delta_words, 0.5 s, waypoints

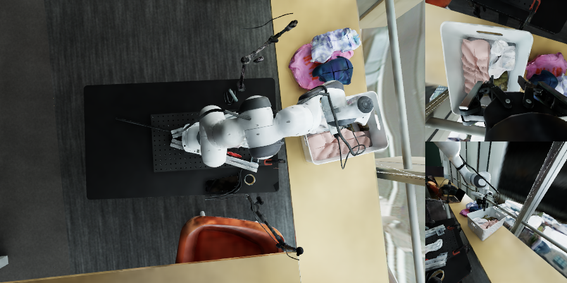R 582 1791 155, -2 100 -3, -33 2 94, 70. Camera 2008, 1 100 2, 100 -1 0

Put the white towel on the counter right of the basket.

R left 11 down 86 near 38 tipaway 2 cw 6 tipright 1 open 1
